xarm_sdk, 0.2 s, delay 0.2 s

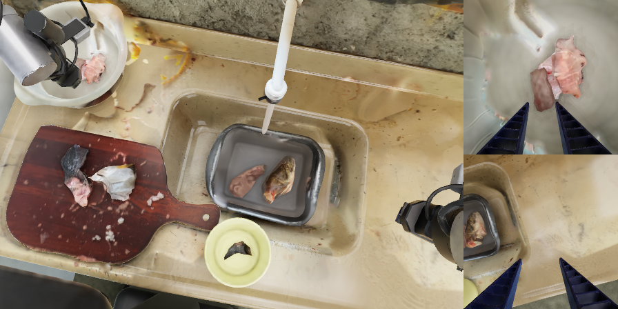R 316 -504 280, 24 -7 -97, -25 -97 1, 57. L 537 287 149, 32 15 -93, -44 -85 -29, 40. Camera 198 -178 962, 26 4 -97, 20 -98 1
right.set_servo_cartesian([316.1, -504.3, 279.5, 179.5, -14.5, -14.1])
right.set_gripper_position(467)
left.set_servo_cartesian([536.9, 286.6, 149.0, -162.7, -11.9, -31.0])
left.set_gripper_position(331)

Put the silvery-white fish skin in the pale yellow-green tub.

right.set_servo_cartesian([316.0, -504.4, 279.2, 179.5, -14.4, -14.1])
right.set_gripper_position(470)
left.set_servo_cartesian([533.8, 285.1, 156.9, -162.6, -11.7, -30.9])
left.set_gripper_position(343)
